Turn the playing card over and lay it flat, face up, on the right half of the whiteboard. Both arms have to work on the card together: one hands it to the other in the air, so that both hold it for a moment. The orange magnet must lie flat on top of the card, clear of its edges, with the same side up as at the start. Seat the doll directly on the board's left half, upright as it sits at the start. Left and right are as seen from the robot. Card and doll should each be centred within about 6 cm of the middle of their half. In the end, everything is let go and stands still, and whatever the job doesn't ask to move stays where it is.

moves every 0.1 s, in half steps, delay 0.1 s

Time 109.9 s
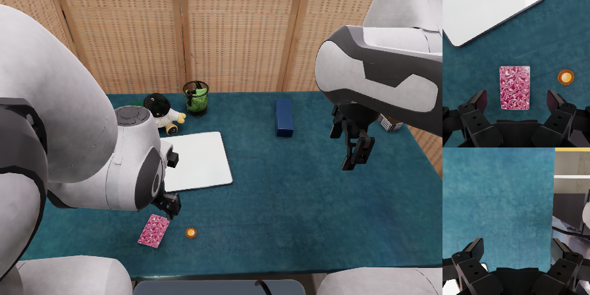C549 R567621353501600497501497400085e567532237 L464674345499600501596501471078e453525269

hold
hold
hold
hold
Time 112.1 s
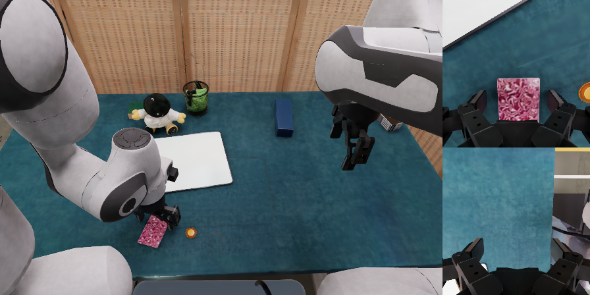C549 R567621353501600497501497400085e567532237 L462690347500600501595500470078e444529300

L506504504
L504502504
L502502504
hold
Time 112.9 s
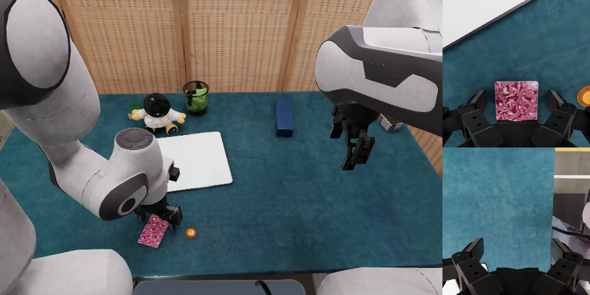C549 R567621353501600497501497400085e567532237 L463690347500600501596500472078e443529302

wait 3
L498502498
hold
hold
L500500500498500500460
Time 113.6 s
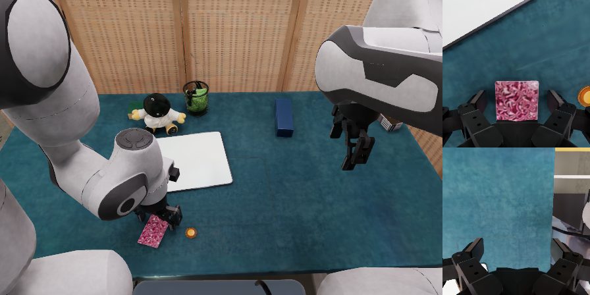C549 R567621353501600497501497400085e567532237 L463690347500600501596500471078e443529302

L500500500498500500460
L500500500500500500460
L498496500500500500469
L502496494498500498479
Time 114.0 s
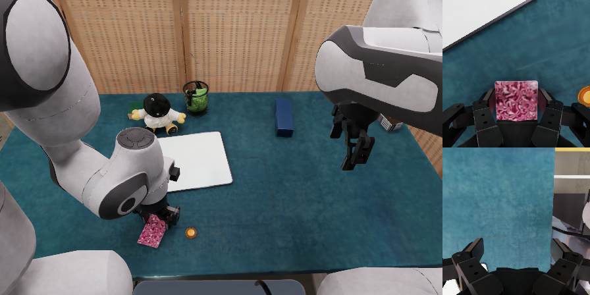C549 R567621353501600497501497400085e567532237 L463690347499600501596501471053e444529301

L500500500500500500482
L500500500500500500482
L496500500500500500482
hold
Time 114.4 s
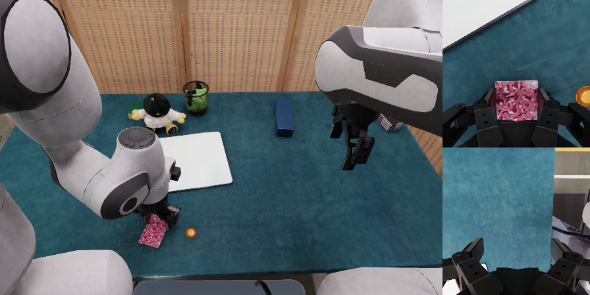C549 R567621353501600497501497400085e567532237 L463689347499600501596501471052e444529301

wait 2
R494504506500500506492 L502476502
R487506511499500514492 L504452504
R475512523501500526494 L509436512508512490490e557476384
R466518535500500536500 L509420518521522483490e552474368
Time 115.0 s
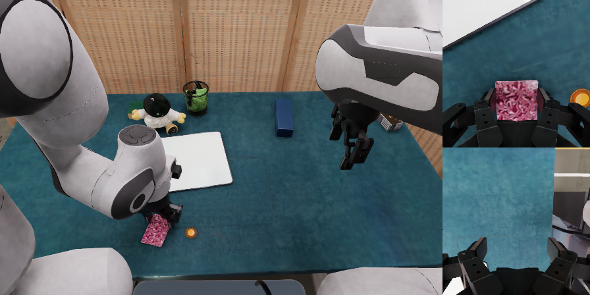C549 R567621353498600497501497400077e568532237 L465688348501600499597499474052e446528299

R460522542500498542500 L513412525529530473490e536476367
R458524546498498544500 L523408527536536466490e518478373
R458524548498498544500 L533406527540540460490e499482380
R458524548498498542500 L541404532544542454490e483484387
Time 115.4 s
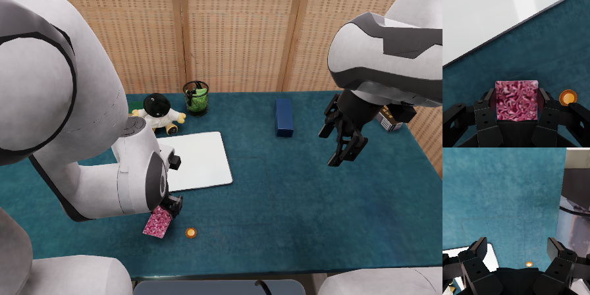C549 R561623357478598498500498400076e571530243 L467682351509599505595493468052e451526290

R458524548498498542500 L548402536546544450490e471488395
R458524548500498542500 L556402543546544448490e464490404
R460524550500498542500 L558400549548544448490e462492412
R462524550500498542500 L554402550548540450490
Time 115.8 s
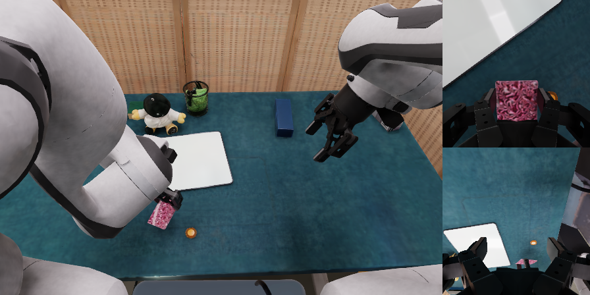C549 R555625363458591498501498400076e574527252 L473673355529594516586481452052e449525280

R462526550500498542500 L546406548544536456490
R462526550500500542500 L538412544540532462490
R462526548500498540500 L536416540538530464490
R462524546498498540500 L536418540538528464490
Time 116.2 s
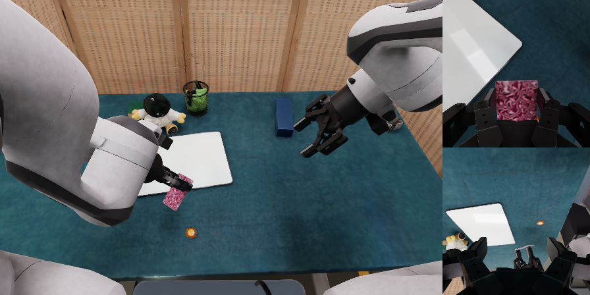C549 R549628369439579499500499400076e576525262 L481661362554581524570473434052e445524273

R460520542498496542500 L530426535536526464490
R458518538498496544500 L525434533536526464490
R460518536498496544500 L519442531536526464490
R460518534498496542500 L517446531536526466490
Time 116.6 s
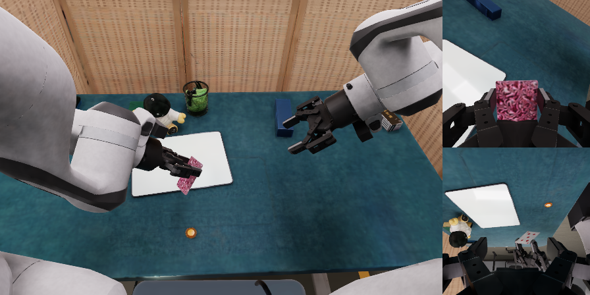C549 R543631374424565499500499400076e576525275 L488650367572564526554472421052e443524272

R460516534498496542500 L519450533534524465490
R459516532500496542500 L520454535534524465490
R455514532500498542500 L522458537534524465490
R453516530500498542500 L522460539534524465490
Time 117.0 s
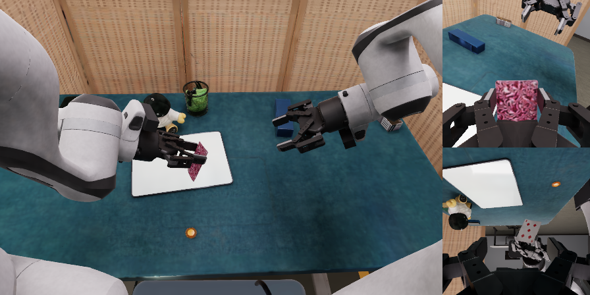C549 R537632377412547499501499400076e573526287 L493641370586545523537476410052e441524276

R451514526500498542500 L522460539532524465490
R451514524500498542500 L524460541532526465490
R453512520500498540500 L522462539531524467490
R457510516500498536500 L518468537529522469490
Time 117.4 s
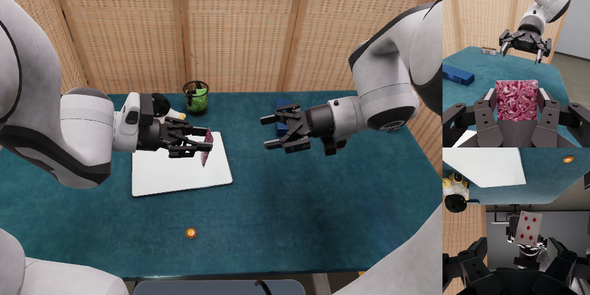C549 R529633380404527499501498400076e570529299 L498633375595525517521483404052e441525287

R461510512501498532500 L515474531525518475490
R467506511503498526500 L511480525521516479490
R474504509503498522500 L507484520519514483490
R482502507501498520500 L503486516517512487490
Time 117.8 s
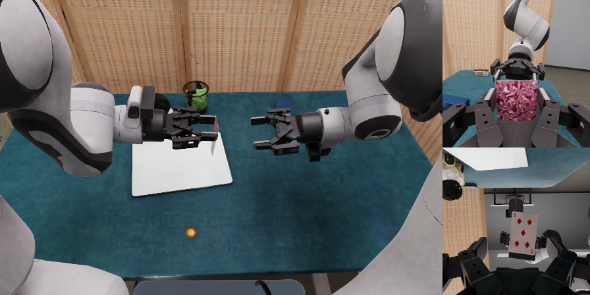C549 R523634381401513499501499400076e567533308 L502627378599511509510491401052e442527297

R486500507501500518500 L499490512515508489490
R488500507501500516500 L500490510514508491490
R488502507501500516500 L500488508514508491490
R490502506501500514500 L498490506512506493490
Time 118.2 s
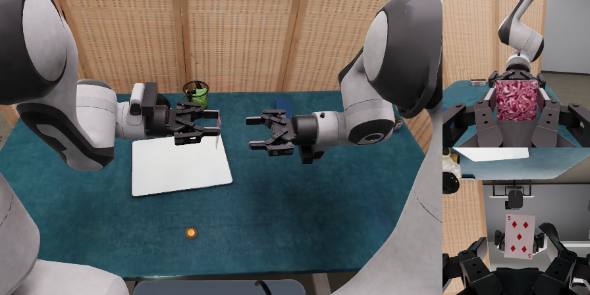C549 R520633381400506498501499400076e566535312 L503625380600504505506495400052e442529302

R492502506501500512500 L498492506510506492490
R494502506502500510500 L496496504510506494490
R498500506502500508500 L494498502510504496490
R500500506502500506500 L492500500508502498490
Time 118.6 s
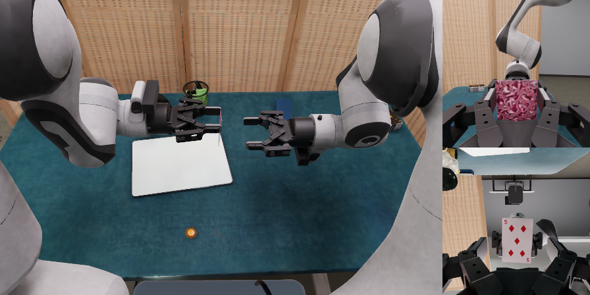C549 R519634381400503498502499400076e566536314 L504624381600501503503497400052e443530304

R500500506 L492500498508502498490
R500500504 L492500498508502498490
L492500498506502498490
L492500500
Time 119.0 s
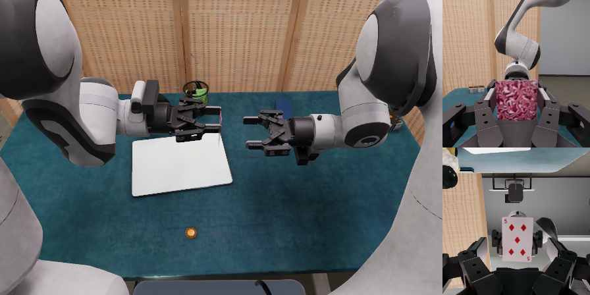C549 R519633382400501499501499400076e566536314 L504624381600501503503498400052e443530304

L496500500
hold
hold
hold
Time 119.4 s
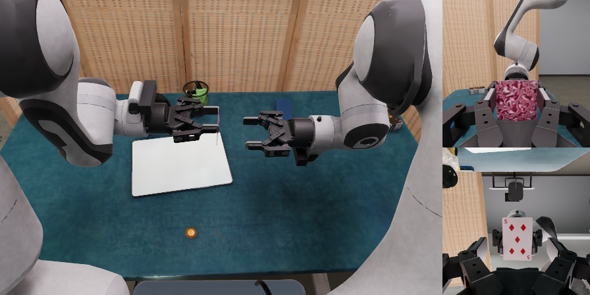C549 R519634382400500498502500400076e566537316 L503624381600500502502500400052e442530305

hold
hold
hold
hold
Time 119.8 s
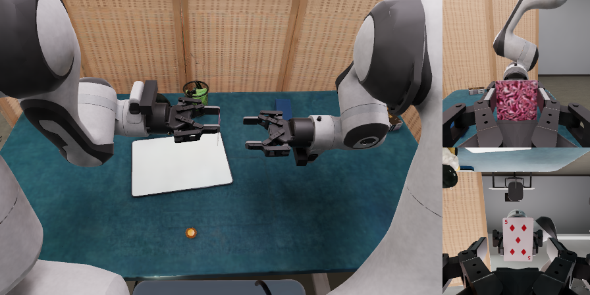C549 R519634382400500498502500400076e566537316 L503624381600500502502500400052e442530305

hold
R482498499
R464496496
R446496496
R440498493
R442502493
R452506494500502494500
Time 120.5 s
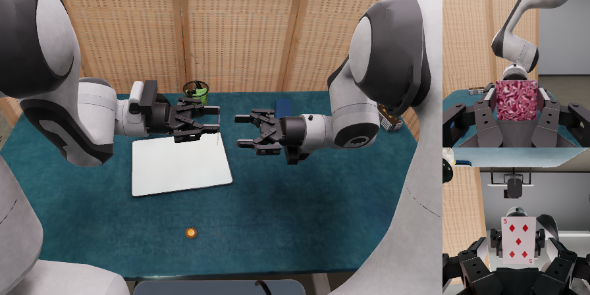C549 R512633382400497497503500400076e564537316 L503624381600500502502500400052e442530305

R462506494498504494500
R470506495498504494500
R476506493498504494500
R480506493498504492500
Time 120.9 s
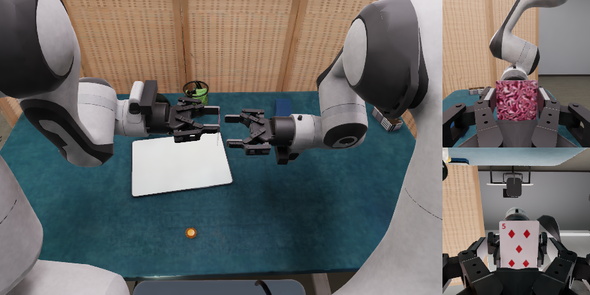C549 R507633382400497497503500400076e563537316 L503624381600500502502500400052e442530305

R478506493498504492500
R478504493500504492500
R480502493500504492500
R484502493500502492500
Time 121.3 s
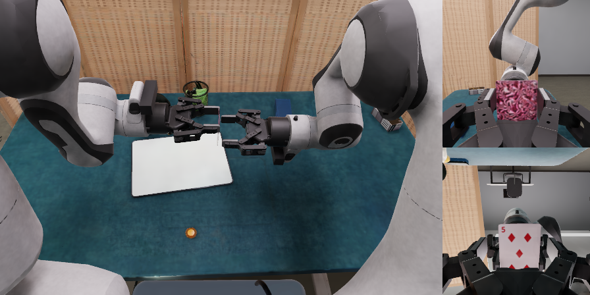C549 R504633382400497497503500400076e562537316 L503624381600500502502500400052e442530305

R486502493498504492500
R490504494498504494500
R492504494498504494500
R494504492498504494460
